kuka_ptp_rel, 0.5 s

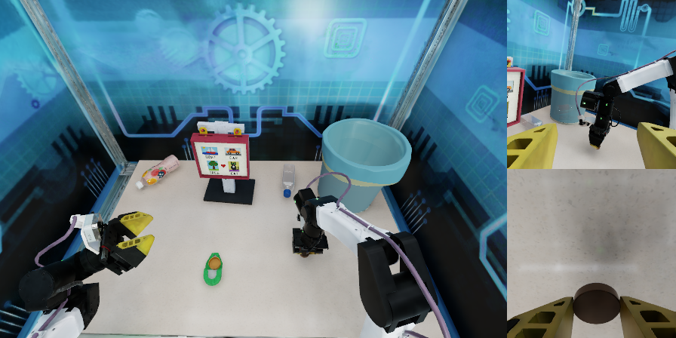R joints 15 105 71 -55 -2 16, 313 -211 55, 0 4 -100, 0 -100 -4, 31. L joints 7 51 19 71 65 -48, 223 178 341, 45 -86 25, -89 -40 20, 57. Camera -42 -63 807, 69 3 -72, 2 -100 -1

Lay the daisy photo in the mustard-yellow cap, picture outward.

R: PTP_REL {A1 1.88, A2 -0.62, A3 7.69, A4 -8.38, A5 -10.43, A6 2.53}
R: GRIP(0.0)
L: PTP_REL {A1 -11.22, A2 0.36, A3 0.68, A4 -1.42, A5 -3.73, A6 -1.73}
L: GRIP(57.6)
